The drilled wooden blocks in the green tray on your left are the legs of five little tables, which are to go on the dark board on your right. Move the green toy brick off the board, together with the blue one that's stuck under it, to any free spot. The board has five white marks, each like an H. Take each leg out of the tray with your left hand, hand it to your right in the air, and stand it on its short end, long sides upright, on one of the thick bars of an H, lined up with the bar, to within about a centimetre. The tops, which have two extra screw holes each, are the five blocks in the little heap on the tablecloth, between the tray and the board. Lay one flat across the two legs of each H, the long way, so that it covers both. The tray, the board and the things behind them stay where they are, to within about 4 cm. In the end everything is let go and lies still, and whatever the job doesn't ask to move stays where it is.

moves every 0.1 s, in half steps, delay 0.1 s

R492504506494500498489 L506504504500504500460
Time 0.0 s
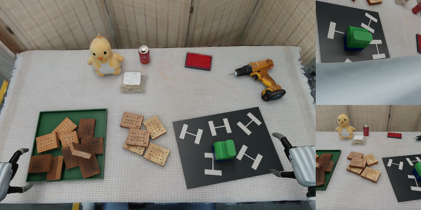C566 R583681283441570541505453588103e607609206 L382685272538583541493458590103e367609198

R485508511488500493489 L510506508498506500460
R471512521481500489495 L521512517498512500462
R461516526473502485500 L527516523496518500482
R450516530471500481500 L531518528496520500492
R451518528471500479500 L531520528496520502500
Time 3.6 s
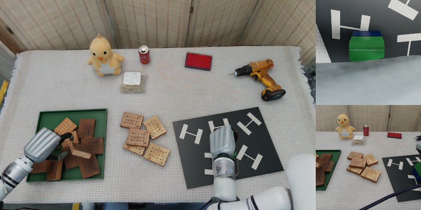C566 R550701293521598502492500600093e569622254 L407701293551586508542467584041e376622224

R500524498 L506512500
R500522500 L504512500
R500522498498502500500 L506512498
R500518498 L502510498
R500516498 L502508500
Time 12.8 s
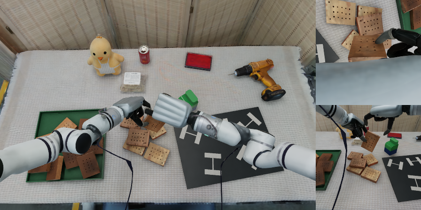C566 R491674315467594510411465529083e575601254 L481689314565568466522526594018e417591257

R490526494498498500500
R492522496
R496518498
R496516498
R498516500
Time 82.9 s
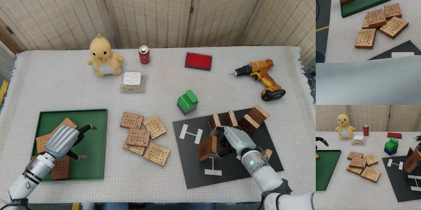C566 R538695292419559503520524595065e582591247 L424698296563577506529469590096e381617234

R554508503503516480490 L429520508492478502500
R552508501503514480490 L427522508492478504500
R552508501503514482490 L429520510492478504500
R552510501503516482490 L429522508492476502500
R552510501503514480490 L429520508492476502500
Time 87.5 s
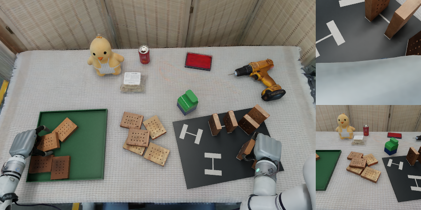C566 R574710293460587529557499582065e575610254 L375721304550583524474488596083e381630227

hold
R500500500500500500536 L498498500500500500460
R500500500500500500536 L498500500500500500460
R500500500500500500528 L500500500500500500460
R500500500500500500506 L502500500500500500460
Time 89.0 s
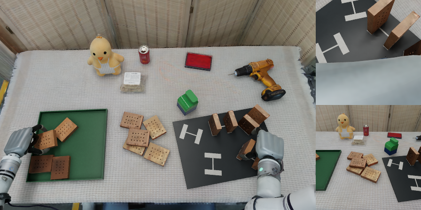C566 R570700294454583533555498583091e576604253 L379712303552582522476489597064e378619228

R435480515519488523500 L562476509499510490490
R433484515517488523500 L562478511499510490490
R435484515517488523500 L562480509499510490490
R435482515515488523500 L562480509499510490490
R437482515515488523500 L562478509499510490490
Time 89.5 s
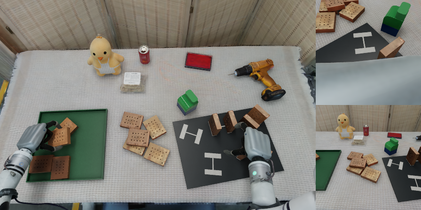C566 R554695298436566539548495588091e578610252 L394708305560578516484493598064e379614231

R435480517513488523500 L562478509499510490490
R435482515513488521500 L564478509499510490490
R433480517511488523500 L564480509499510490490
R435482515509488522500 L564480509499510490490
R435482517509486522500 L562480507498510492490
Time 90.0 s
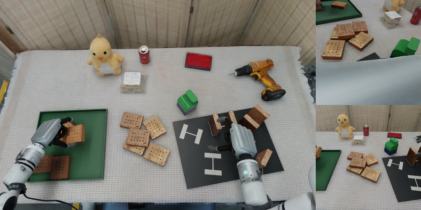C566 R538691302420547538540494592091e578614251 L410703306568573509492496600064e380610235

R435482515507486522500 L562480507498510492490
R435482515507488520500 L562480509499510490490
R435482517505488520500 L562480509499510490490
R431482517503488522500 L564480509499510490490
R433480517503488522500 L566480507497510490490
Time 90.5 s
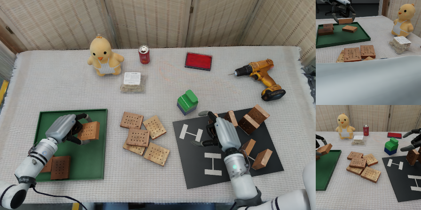C566 R522686306409529531531496595091e577617252 L425699308574567501500498600064e383608238

R431480515503488522500 L566480507497512490490
R433480515501488522500 L566480507499512490490
R431486511499492516500 L564482507498510492490
R431490509499494510500 L566482507497510490490
R428494502500496508500 L566482507497510490490
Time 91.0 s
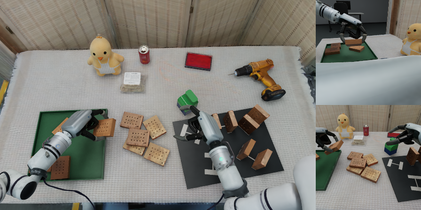C566 R506682309404513523523499597091e572619253 L441694310579561493509500600064e387607242

R428496498 L564482507498510492490
R426498496 L564482507499510490490
R428496498 L566480507499510490490
R430500500 L562482505498510492490
R436500501 L556484505498510492490
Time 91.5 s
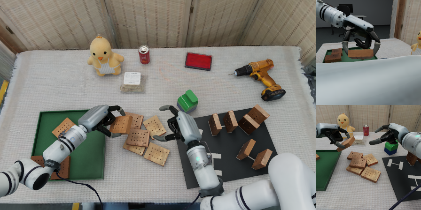C566 R488682309403511522522500598091e562624256 L457690311583554485518501598064e392607246

R456502500 L538490506498506494490
R468504504 L524494503500504496490
R472508507 L516494503
R470506504 L514494503
R474506503 L512494503500502498490
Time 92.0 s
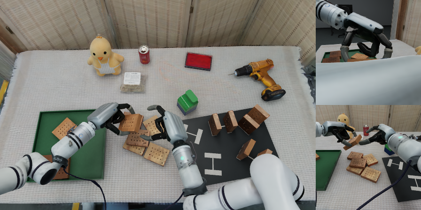C566 R478683309403510522522500598091e554628257 L464688312584551481522500598064e394607248

R480504503 L510498501
R486502501 L506498500
R488502501 L504498502
R488504503
R486504503
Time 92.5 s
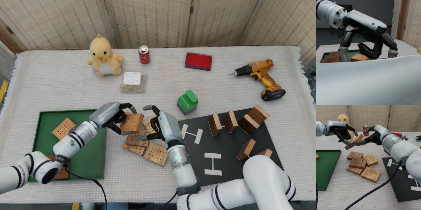C566 R475685310403510522522500598091e551630257 L465688312584551480523500597064e395607249

R486504503
R488502501
R494502500
hold
hold
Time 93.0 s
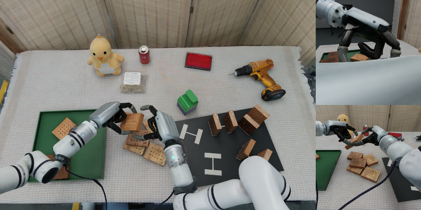C566 R472685310403510522522500598091e549631256 L466687312584550480523500597064e395607249

hold
R498498500500500500460
R498498500500500500460
R498500500500500500460
R498500500500500500460
R498498500500500500460
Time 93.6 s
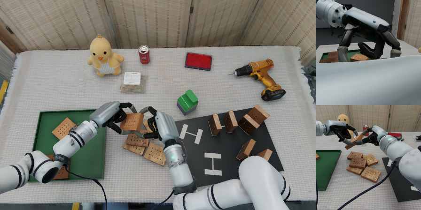C566 R472685310403510522522500598065e549631256 L466687312584550480523500597064e395607249

R500498500500500500460
hold
hold
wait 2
L500498500500500500528
L500498500500500500528
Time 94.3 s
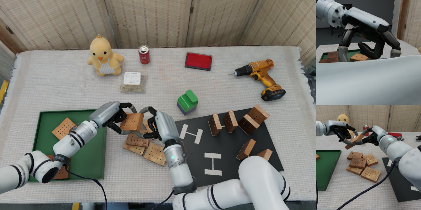C566 R472685310403510522522500598065e549630256 L466687312584550480523500597064e395607249

R502500500 L490484501500500500524
R506502502500502498490 L478474505500500500506
R522506501499502490490 L462474508500496504500
R534508502497502484490 L452482506502492506500
R546508502495504482490 L440502505501482510500
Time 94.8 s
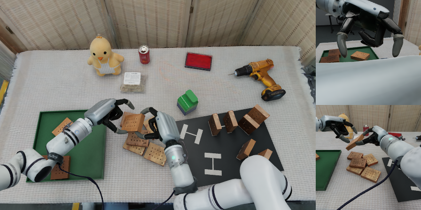C566 R474686310404514522522500598065e550629257 L462682313584551481522500598081e393603247

R552512503493504480490 L436520505503476512500
R556514503493504478490 L436528503499472510500
R556514503495504478490 L436528503499470510500
R554512501495504478490 L436530503499470512500
R554512501493504478490 L436530503499472512500
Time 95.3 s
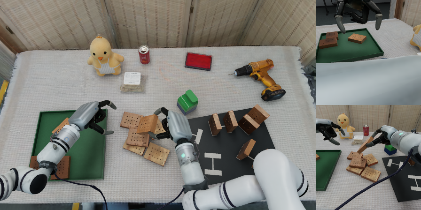C566 R486689310408533523525501597065e555622259 L446687314579561500501498600082e390602245

R554512503493504478490 L438532501499472510500
R554512501493504478490 L438532501497470510500
R554512501493504478490 L438534501495470510500
R554512501495504478490 L438532503495472510500
R554512501495504478490 L440532503495472512500
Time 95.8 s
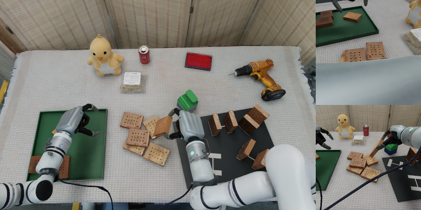C566 R499692310417551523528501596065e558615260 L430694315570569518477498597082e391605245

R552512499493504478490 L440532501495472512500
R554512501493504480490 L442530501493472512500
R552512501493502480490 L438530503493472512500
R554514501493502478490 L440530505494472510500
R552512501495504478490 L440532503491472512500
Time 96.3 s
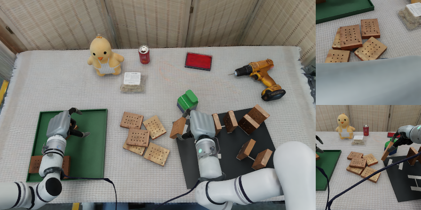C566 R512695310429567522530501595065e559610260 L415702316556577530454499589082e394609248

R554512501495504478490 L442530503489474511500
R554512501493504478490 L442528505489474511500
R554510501493504478490 L442530503487472511500
R548510502495504480490 L450528501490476509500
R534508502497502486490 L468520502494484506500
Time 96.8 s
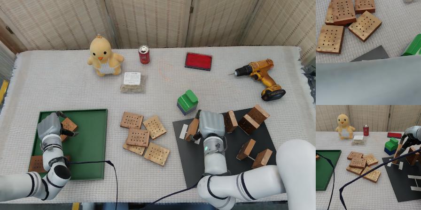C566 R524698310444580519533500595065e559606260 L400709317539585534435500576082e399612250

R526508501499502490490 L472516501494486506500
R522510501498502492490 L476516501492488506500
R522512501498502492490 L476514501494488504500
R516512499498500492490 L482512501496490502500
R514510499498500494490 L486510499496492502500
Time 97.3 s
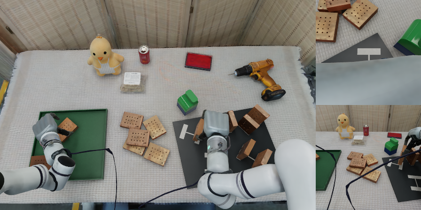C566 R529700310450585518534499594065e558606261 L392713318531589534426500568082e402615252

R510508501 L492508500
R508508500 L492506500496496502500
R508512498498502496490 L490508499496496502500
R508514498 L490508501498494502500
R506512500 L490508499496496502500
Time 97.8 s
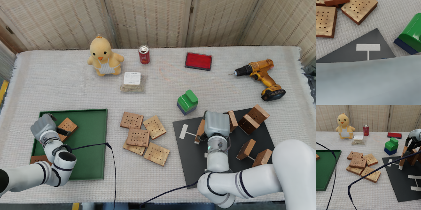C566 R531702310452586518534499594065e558607261 L389714318528590533423500564082e404616252

R504510500 L494506500
R504506498 L496502502
R504504498
R504502500
R504502500
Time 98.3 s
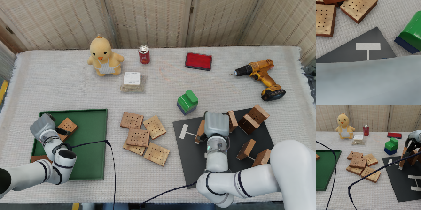C566 R531703310453586518534499594065e557608261 L388715318527591532423501563082e404617252

R504502500
R504502500
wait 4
R500506498 L500508498500498502500
R500510498 L500518498
R500514498 L502526498
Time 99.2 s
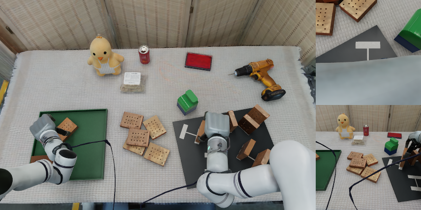C566 R531704310453587518534500594065e557608261 L388716318526591532422500563082e405618252

R500512502 L502526500
R500512500 L502522500
R500508500 L502518498
R500508500 L500514498
R500506500 L502514500
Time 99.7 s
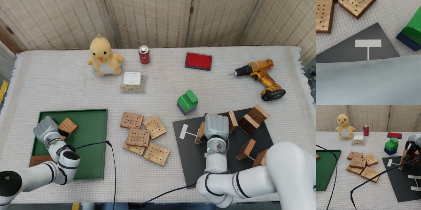C566 R532707310453587518534499594065e557611261 L388721318526591532422500562082e407623252

R498506500 L502514500
R498506500 L502516498
R498504502 L502510498
L502504500
hold
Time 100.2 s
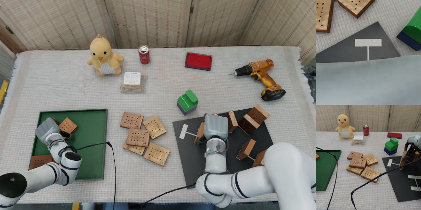C566 R532708310453587518534499594065e557612260 L388724318526591532422500562082e407626251

hold
hold
hold
R500500500502500500536 L502502500500500500460
R500500500500500500536 L502500500500500500460
R502500500500500500528 L500500500500500500460
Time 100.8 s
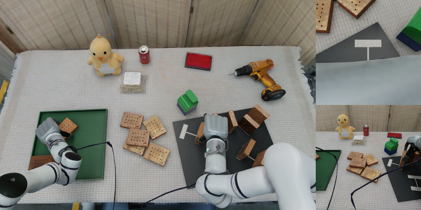C566 R531708310453586518534499594076e557612260 L388724318526591532422500562065e408626251

R502500500500500500506 L500500500500500500460
L500500500500500500460
L500500500500500500460
hold
R500488500 L500488500
R500476500 L500476500
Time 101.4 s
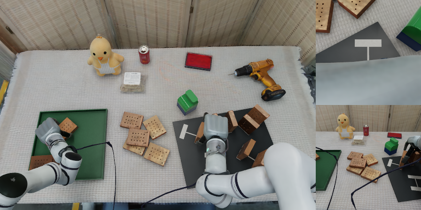C566 R532708310453586518534499594091e557612260 L388724318526591531422501562064e407625251

R494460502 L504456504504502498490
R488448501500498502500 L510444505506504498490
R474454503502494506500 L530450502510510495490
R464466504501492510500 L546460500514516491490
R454478502501490512500 L556472495515520489490
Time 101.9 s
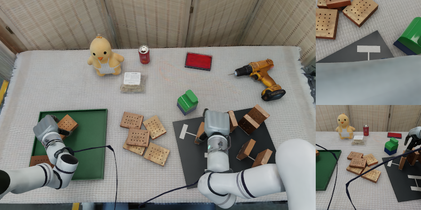C566 R529699310451585517532499595091e558605261 L394715317531588535425501567064e403617252

R450478503501490512500 L556474495515520489490
R448480501501490512500 L558474495514520491490
R448480503501490512500 L558474497514520491490
R450480503501490510500 L558474497513522489490
R450480503501490510500 L558474497513522489490
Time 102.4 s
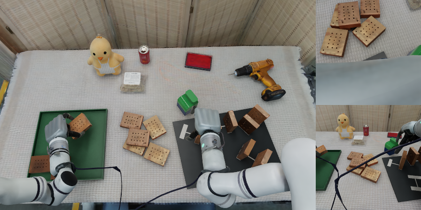C566 R518694311442580514525501597091e559602260 L410708316547580538439499579064e399616250

R448480501501488512500 L558474497510520491490
R450480501501488512500 L560476495510520491490
R450480501501490512500 L560474497511522489490
R450480501501490512500 L560476495509522488490
R448480503501488512500 L560476495507522488490
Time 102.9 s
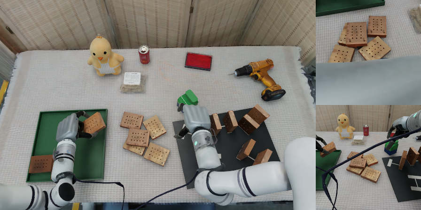C566 R506689311434574509516502599091e559601260 L426702315562571534455497589064e396615248

R452478506503490510500 L562476495505522488490
R452478504503490510500 L560474497505520490490
R448480501501490512500 L562474497505520490490
R448482501499490512500 L566474497505522488490
R448480503501488512500 L564474497503522486490
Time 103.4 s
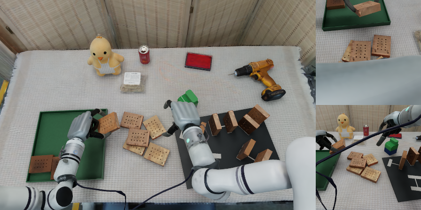C566 R495684312426568505507501600091e558600261 L442697313574563524472497596064e395613248

R448480501501488512500 L564474497501522486490
R450480501501490510500 L562472499501522488490
R452486500501492510500 L560474499501520488490
R452490500502492508500 L552476499501516490490
R466498498500494506500 L538484500500512494490
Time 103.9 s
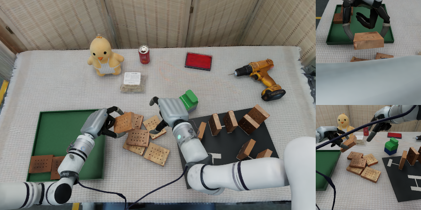C566 R483680313421561500499500600091e557601261 L457691312584554509489500599064e395611248

R468506498 L524488501500508496490
R470512496 L514492503500504496490
R470512494 L512492503500504496490
R476510499 L510492503
R480508499500498502500 L508494502
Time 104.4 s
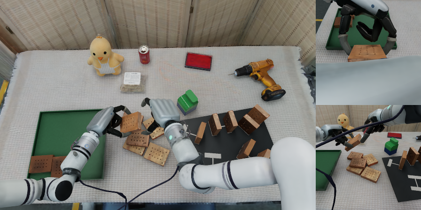C566 R477682313420559498497500600091e553604262 L463689312586550504495501600064e396610249

R486506497 L504494502
R488506497 L502496502
R488508497 L502496502
R486508497 L500496504
R484506497 L500496504
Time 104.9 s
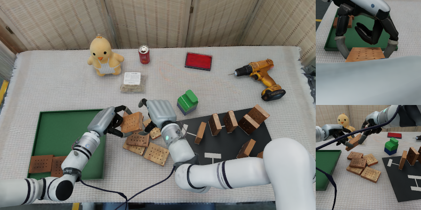C566 R474684313419559497497500600091e551606262 L463689312586550503496501600064e396610249

R488504497
R492502498
R496500500
hold
R496500498
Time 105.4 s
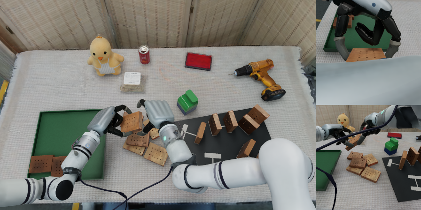C566 R473685313419559497497500600091e550607262 L463689312586550503496501600064e396610249

R496500498
R496500498
hold
hold
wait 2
R500500500500500500460
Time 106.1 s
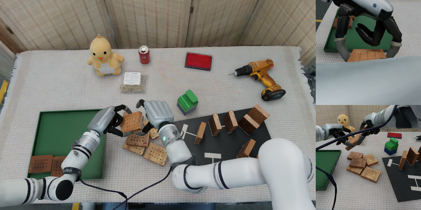C566 R472685313419559497496500600091e550607262 L463689312586550503496501600064e396610249

R500500500500500500460
R500500500500500500460
R500500500500500500460
R500500500500500500460
R500500500500500500460
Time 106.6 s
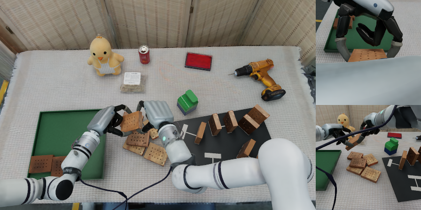C566 R472685312419559497496500600065e549607262 L463689312586550504495501600064e396610249

hold
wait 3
L500500498500502500528
L500498498500502500528
R502502500500500498490 L490486497500502500524
R504502500 L478476499498500500506
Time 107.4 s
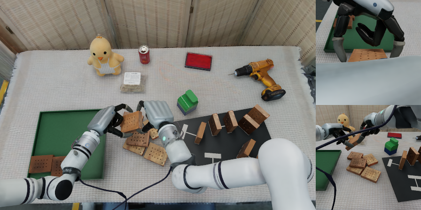C566 R472685312419559497496500600065e549607262 L464688312586550503497500600080e396609249

R512504503500504492490 L462472498500498502500
R522506503499506486490 L452476494500498506500
R526506501497506484490 L441496487497498510500
R532508504497506482490 L435514483497498514500
R534508504499508482490 L433528477497500516500
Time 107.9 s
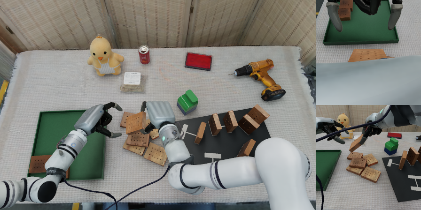C566 R476686313425567499500502600065e547604262 L453683310584554503496500600081e391601245

R532508504499508482490 L433528477499500518500
R532508504497508480490 L431526476499498518500
R532506506497508480490 L433524479499498516500
R534506508499510482490 L433526479499498518500
R534506506499510482490 L431526478499498518500
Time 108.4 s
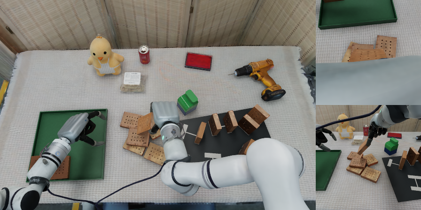C566 R484689313438578501506504600065e542600262 L438690304575566503496500600082e386599241

R534510504497508480490 L433526479497498516500
R530510504497508480490 L433526479497500518500
R532510504497508482490 L431526476499500518500
R530510502497508482490 L431526476499498518500
R532510504497508480490 L431526476499498518500
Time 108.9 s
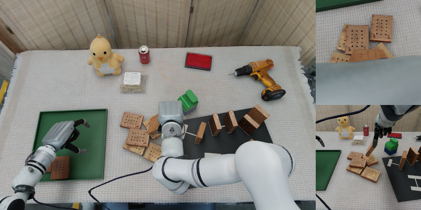C566 R492691314452588503514504599065e536599262 L422696299564577502496501600082e382599237

R530508504499508480490 L433524479499498516500
R532508504499508482490 L431526478499498516500
R532510502497508482490 L431526478499498518500
R532510502497508480490 L433526477499498518500
R532510502497508480490 L435526477497498516500
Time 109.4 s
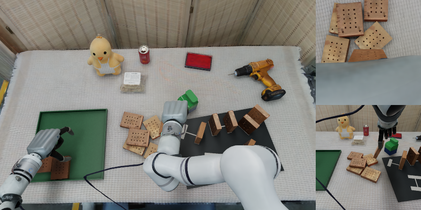C566 R500694315468595503521504598065e530600261 L405702294551586502495500600082e380600234

R532510502499508482490 L435526477497500516500
R532510504499510482490 L435526477499500518500
R532510502497508480490 L435528473499498518500
R532510502497508480490 L435528475497498516500
R532510502497508482490 L435526477497498516500
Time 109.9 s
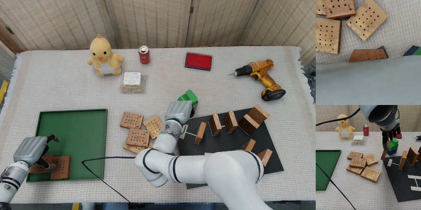C566 R508696315485599502528502596065e525604260 L389708289537593502495500600082e377603231

R528510501499508484490 L443524477499500514500
R520506501499506488490 L461518482499500510500
R514508501499504490490 L469516486500500508500
R512510503500502492490 L471514488500498508500
R512510501500502494490 L471514486498498506500
